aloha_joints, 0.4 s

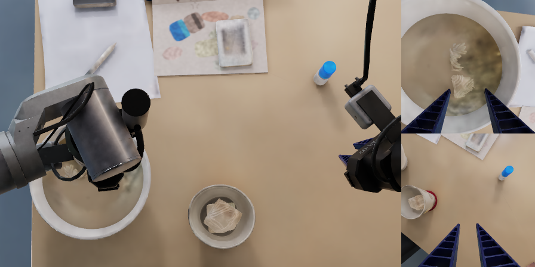R joints -21 -70 6 -120 -80 83 -86, 350 -269 212, 25 32 -91, 57 -81 -13, 29. L joints -76 40 -77 -86 74 83 -73, 376 120 92, -1 18 -98, 99 11 1, 59. Camera 250 -37 1031, 17 -1 -99, -5 -100 0
[-1.322, 0.693, -1.337, -1.508, 1.286, 1.446, -1.276, 0.57, -0.358, -1.214, 0.100, -2.090, -1.395, 1.453, -1.507, 0.28]

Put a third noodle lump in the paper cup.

[-1.303, 0.679, -1.351, -1.483, 1.269, 1.421, -1.263, 0.58, -0.358, -1.214, 0.100, -2.090, -1.395, 1.453, -1.507, 0.29]
